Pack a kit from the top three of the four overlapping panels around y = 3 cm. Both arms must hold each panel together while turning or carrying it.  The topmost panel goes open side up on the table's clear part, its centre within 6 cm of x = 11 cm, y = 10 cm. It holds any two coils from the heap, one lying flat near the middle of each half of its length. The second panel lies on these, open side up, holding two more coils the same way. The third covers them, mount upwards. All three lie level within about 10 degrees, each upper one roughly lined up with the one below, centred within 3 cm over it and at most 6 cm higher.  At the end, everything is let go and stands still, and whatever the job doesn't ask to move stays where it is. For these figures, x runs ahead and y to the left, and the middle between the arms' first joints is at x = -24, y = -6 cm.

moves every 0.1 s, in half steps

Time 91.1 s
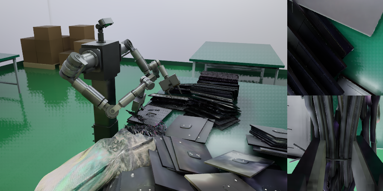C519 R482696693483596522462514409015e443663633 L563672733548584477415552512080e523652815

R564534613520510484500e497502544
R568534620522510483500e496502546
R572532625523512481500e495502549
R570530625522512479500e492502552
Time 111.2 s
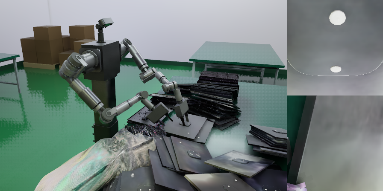C519 R543707677571571499570430492060e433669623 L576708679529595486547499588071e516631762

R522518500 L503498501503500501490
R522518500 L499500498
R515512501
R507492502500498489492e481512505 L498494501
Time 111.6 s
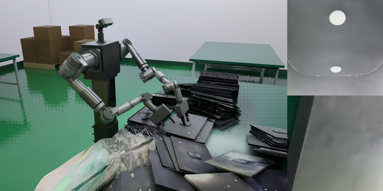C519 R547711678571571499570430492060e435668624 L577708680529595486547498588071e516630761

R503476503501496480492e465520498 L495490504501500504490
R495478504501498480500 L495490504
R498486501500500487500 L498492501
R491488504500498483489 L495492504
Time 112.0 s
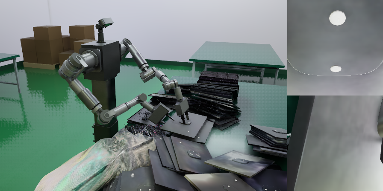C519 R547706679581559501559420494051e428672624 L577705680529595486547498588071e517629762

R489478504501496470489 L491486505501500504490
R482482504503496469487 L491486505e509486501
R482484504503496469489 L493482505503500503490
R485482506503496467487e426530513 L494482507
